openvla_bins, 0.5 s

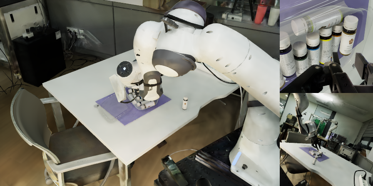R -10 -30 1358, 15 20 97, -36 -90 24, 30. Camera 836, 0 -82 -58

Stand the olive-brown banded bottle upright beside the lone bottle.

128 132 132 143 118 137 89
